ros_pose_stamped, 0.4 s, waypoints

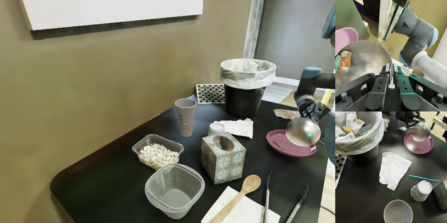R 265 -296 124, -36 93 0, -43 -17 89, 6. Camera 207 598 553, 63 -62 -47, -71 -70 -4
pose: {position: {x: 0.2649, y: -0.2955, z: 0.1239}, orientation: {x: -0.290, y: 0.644, z: 0.707, w: 0.042}}
gripper: {position: 0.0056}

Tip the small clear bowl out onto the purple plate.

pose: {position: {x: 0.2632, y: -0.2912, z: 0.1226}, orientation: {x: -0.290, y: 0.633, z: 0.716, w: 0.047}}
gripper: {position: 0.0000}
